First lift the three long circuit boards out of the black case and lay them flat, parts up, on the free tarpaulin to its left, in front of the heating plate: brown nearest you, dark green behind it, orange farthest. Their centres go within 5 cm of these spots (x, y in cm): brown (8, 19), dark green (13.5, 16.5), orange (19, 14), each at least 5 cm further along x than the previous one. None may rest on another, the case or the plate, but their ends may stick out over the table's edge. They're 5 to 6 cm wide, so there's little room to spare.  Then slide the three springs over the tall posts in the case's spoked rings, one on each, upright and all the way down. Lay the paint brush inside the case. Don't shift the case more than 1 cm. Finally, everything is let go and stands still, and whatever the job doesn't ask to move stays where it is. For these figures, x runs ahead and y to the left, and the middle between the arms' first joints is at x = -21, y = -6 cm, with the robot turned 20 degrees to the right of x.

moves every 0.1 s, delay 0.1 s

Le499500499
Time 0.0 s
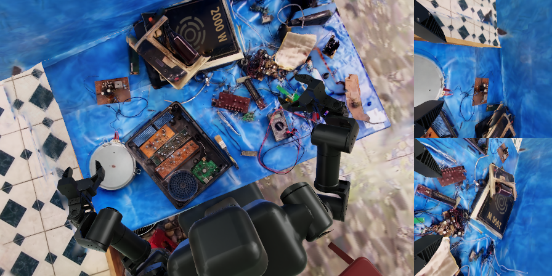C585 R565800323437559550562501578094e598788214 L382801252481559579597500524095e451795158

L500499502e496499497
L499498504500501501500e491498493
L500496507501502502500e488497490
L502497507501502503500e485496487
L504498507500503502500e482494485
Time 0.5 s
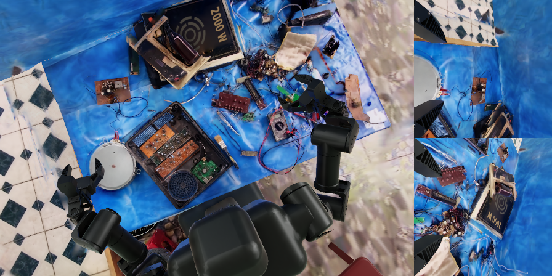C585 R565800323437559550562501578094e598788214 L382800255481557580597501523095e447794156

L506500507498504502500e479492485
L508501506498503502500e477490484
L512503505497504501500e478489483
L513506502496504501500e477488483
L515507501496504501500e478487484
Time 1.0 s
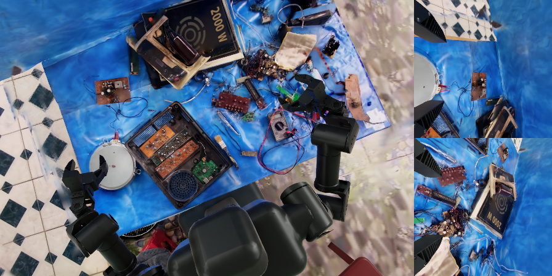C585 R565800323437559550562501578094e598788214 L386800258484559579599504517095e436790148

L516509497494504501500e479486484
L516510495494504501500e480486486
L516510493494503501500e482486487
L515511492494503500500e485487490
L512509492495503500500e488489492
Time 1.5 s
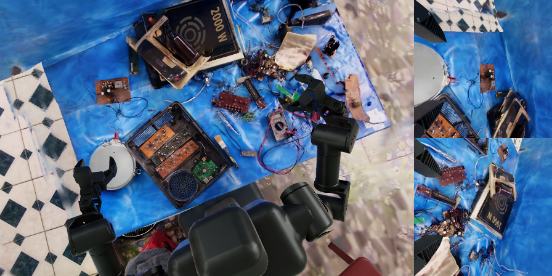C585 R565800323437559550562501578094e598788214 L395805256489566574599506509095e426783141

L509507494496502500500e491492494
L506505496497501500500e494495497
L502502498e498498499
hold
hold
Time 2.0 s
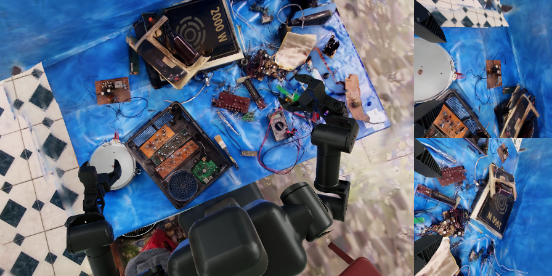C585 R565800323437559550562501578094e598788214 L397807255490569571600506508095e421779140

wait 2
L512504501496505502500
L523509503492509503500
L531511505489513504491
L534512505488514504491
L521506504493509503492
L522507504493509503491e483488518
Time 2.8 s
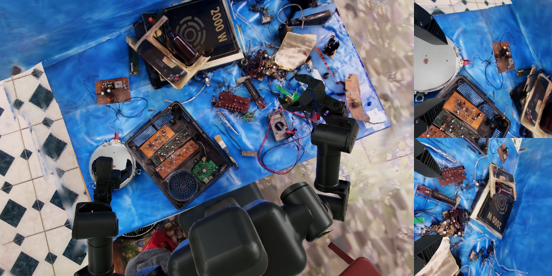C585 R565800323437559550562501578094e598788214 L409812256498580561599511489088e415775146

L528512503489512504494e478483528
L519508504493508503500
L518507505493508503493
L527512504489512504494
L516506504493508503500
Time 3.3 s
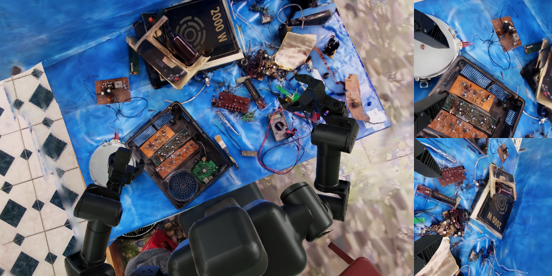C585 R565800323437559550562501578094e598788214 L423817257504588547595512470079e407769158

L516506504493508504493
L526512503489511504495e487472542
L518507504492509503500
L515506506493509504493
L526511505490512505494
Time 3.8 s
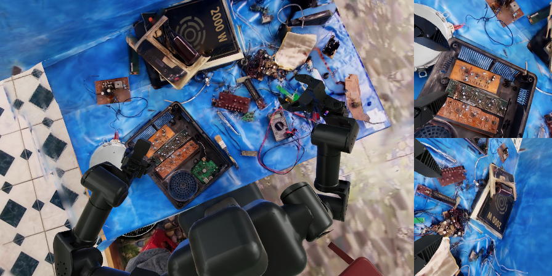C585 R565800323437559550562501578094e598788214 L434822259505595531587511452071e401756177

L522508504493509503495
L516507504493508504493
L525512504489511504494e512478546
L521508504492509503500
L515507504493508504493
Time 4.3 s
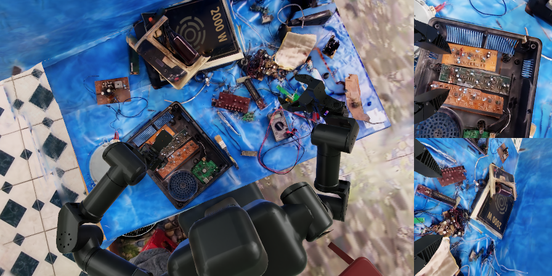C585 R565800323437559550562501578094e598788214 L446827260505599516577506436063e404749194

L521511503489511504495
L519508503493509503500e515479532
L510508505496505503495e512481524
L509511504495505503500
L513510504496505502500
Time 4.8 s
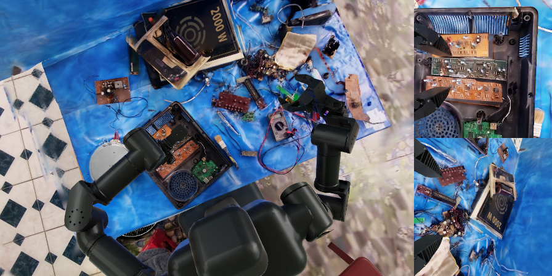C585 R565800323437559550562501578094e598788214 L456832262502600502566500425055e411741210

L507510503498502501500
L504510504e506489510
L503510503e505486509
L498507504
L499506502
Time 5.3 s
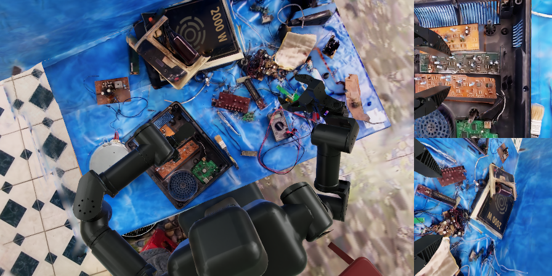C585 R565800323437559550562501578094e598788214 L459836263501600500565499424054e415738215

L502506502
L503506502e505492507
L503506502e505490507
L498504503
L499502502
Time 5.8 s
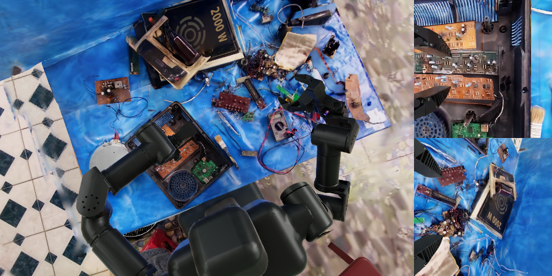C585 R565800323437559550562501578094e598788214 L460839264501600500565499424054e417736217

hold
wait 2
L499502502
L498503504
L497503505
L498501503
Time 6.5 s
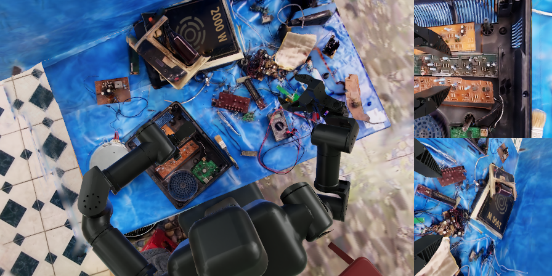C585 R565800323437559550562501578094e598788214 L459840265501600500565499424054e418736218

L498501503e503493504
L498503504e504493505
L495503505
L497502503
L499503502
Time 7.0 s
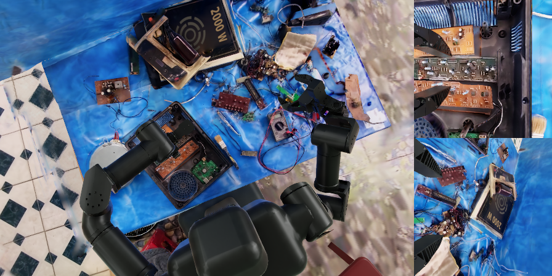C585 R565800323437559550562501578094e598788214 L458841267501600500565500424054e419734219

L500504502
L499506502
L500507500
L500507499
L500507499
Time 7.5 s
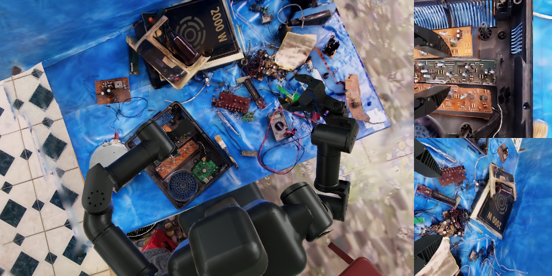C585 R565800323437559550562501578094e598788214 L457844268501600500565500424054e419735219

L501505499
L501504499
L501505500
L500506500
L500506499
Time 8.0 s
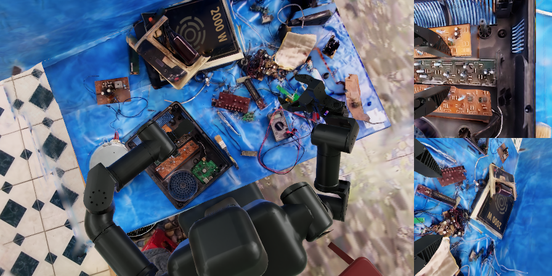C585 R565800323437559550562501578094e598788214 L457846268501600500565500424054e420736219

L500505499
L501505498
L502506498
L500500500
L500500500500500500500
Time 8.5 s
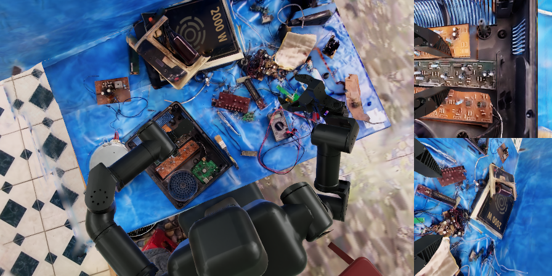C585 R565800323437559550562501578094e598788214 L457847269500600500565500424054e420737220

hold
hold
L501500499500500500488
L501499499500500500488
L500500500500500500490
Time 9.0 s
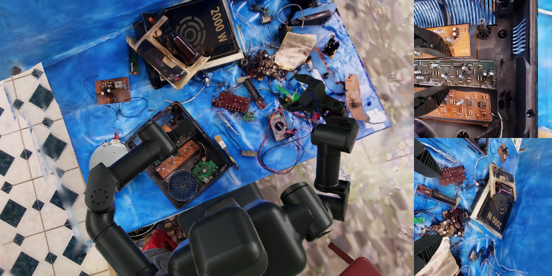C585 R565800323437559550562501578094e598788214 L457847268500600500565500424047e420737220

L499501502501500500495
L499501502
L499501502
L499501502
L499501502501500500506
L499501502
L499501502
L499501502
L499501502
L499490502
L500479502
L501467504
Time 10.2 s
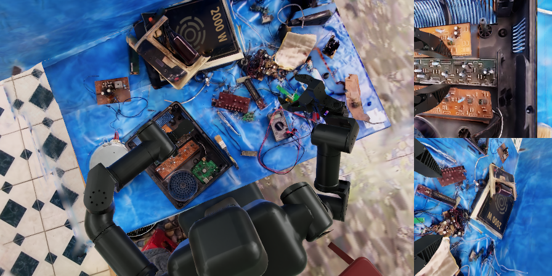C585 R565800323437559550562501578094e598788214 L457843268501600500565500424046e419735219

L501463504
L496466499501501501500
L491471492501502501500
L485484481501503500500
L480494475501504500500
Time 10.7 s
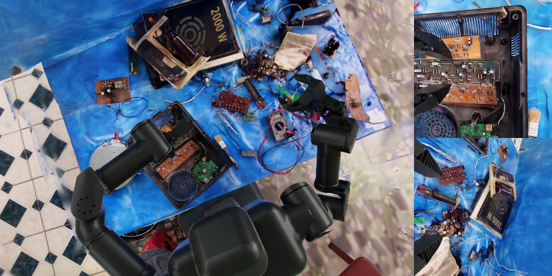C585 R565800323437559550562501578094e598788214 L455830265500600501564500423046e414728216

L483500477500504500500
L484500476500504500500
L481499474500504500500e481487478
L483500476499503500500e485487482
L482499477500504501500
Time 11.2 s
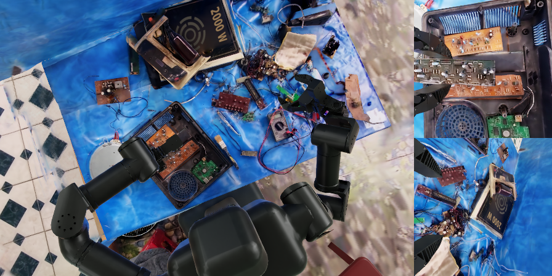C585 R565800323437559550562501578094e598788214 L445829252500600501558500418046e403723204

L480500473500505500500
L483500476500503500500
L483500476500503500500
L481500474500505500500
L483500475500503500500
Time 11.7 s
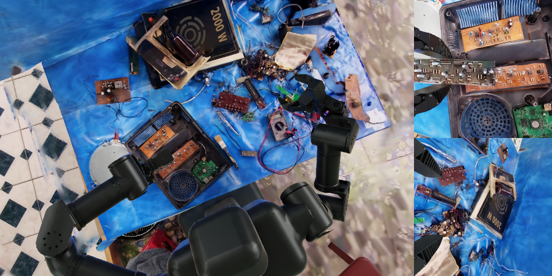C585 R565800323437559550562501578094e598788214 L437829241500600501552501415046e397719194

L484500476500503500500
L481500473500504500500
L483500475499503500500e490498469
L484500475500503500500e491499467
L481500473500504500500
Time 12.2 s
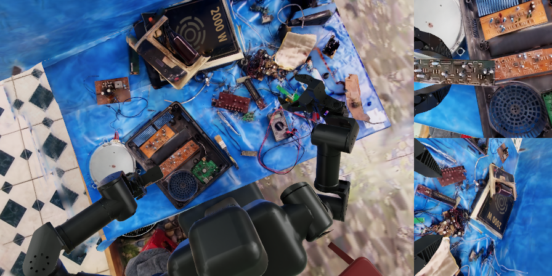C585 R565800323437559550562501578094e598788214 L427830228500600502546502411046e392716177

L484500474499503500500
L484500476500503500500
L482501473500504500500
L485502475500503500500
L489505474e501505464
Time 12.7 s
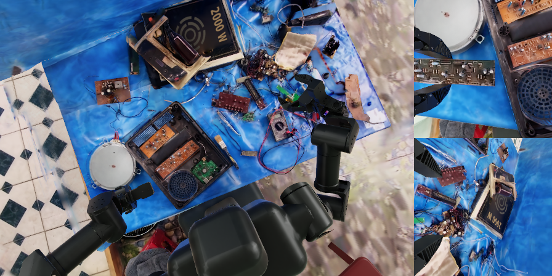C585 R565800323437559550562501578094e598788214 L419830214500600501540501408046e390715160

L489509470500501500500
L494509475
L496514480
L496518481e504517476
L497517481e504519476
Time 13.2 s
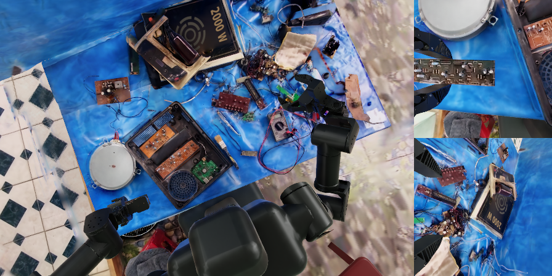C585 R565800323437559550562501578094e598788214 L415835204499600502538502407046e391717148

L501517489
L501517498
L500516500
L500512500e499508504
L500510499e500508501
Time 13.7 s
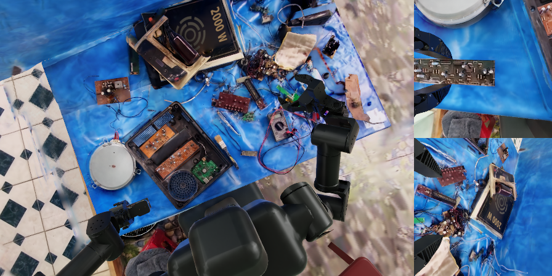C585 R565800323437559550562501578094e598788214 L415843201500600501538501408046e391722146

L500509499
L499507500
L499506501
L500506501
L500506501
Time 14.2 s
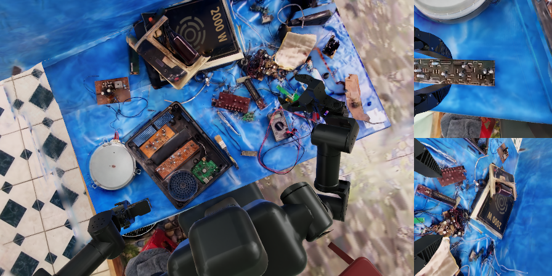C585 R565800323437559550562501578094e598788214 L415848200500600501539501408046e391724148

L500505501
L499503501500500500514
L499501501500500500505
hold
hold
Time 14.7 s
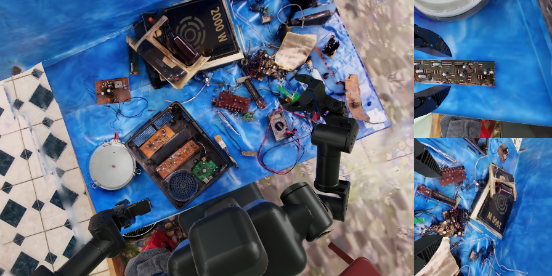C585 R565800323437559550562501578094e598788214 L415849200500600501539501408052e390725149

hold
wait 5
L500487500
L500474501
L505462511
L509456519
